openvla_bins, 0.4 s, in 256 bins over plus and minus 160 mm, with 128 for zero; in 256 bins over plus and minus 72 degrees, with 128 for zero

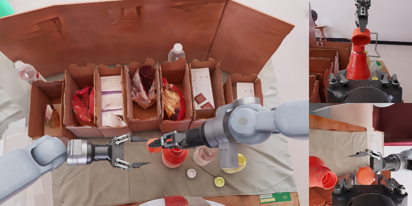R 6 124 843, -73 26 64, -68 -18 -71, 43. L -22 155 920, 95 4 30, 7 94 -32, 69. Camera 1172, 0 -31 -95

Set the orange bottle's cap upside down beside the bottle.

121 129 127 127 117 131 0 126 120 103 128 130 126 168
